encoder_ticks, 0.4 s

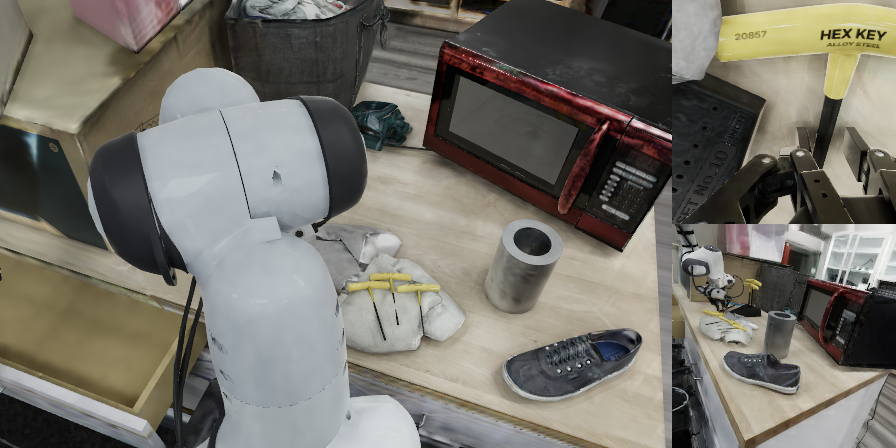R joints 35 12 4 -143 51 176 -62, 449 306 16, 25 30 -92, -76 65 0, 31. Camera -151 -93 854, 62 22 -76, 33 -94 -1
2448,2181,2098,424,2632,4046,1348,31

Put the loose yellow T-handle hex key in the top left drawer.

2448,2181,2098,424,2632,4046,1345,0
